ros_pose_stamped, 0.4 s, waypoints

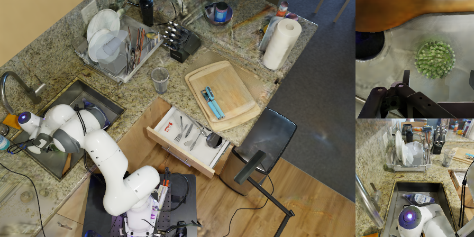R 357 547 -92, 0 0 -100, -100 7 0, 82. Camera -275 -184 1482, 45 0 -89, 0 -100 1
pose: {position: {x: 0.3567, y: 0.5470, z: -0.0925}, orientation: {x: 0.682, y: -0.731, z: 0.002, w: 0.001}}
gripper: {position: 0.0818}

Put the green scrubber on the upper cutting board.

pose: {position: {x: 0.3552, y: 0.5409, z: -0.1428}, orientation: {x: 0.671, y: -0.742, z: 0.002, w: 0.002}}
gripper: {position: 0.0817}
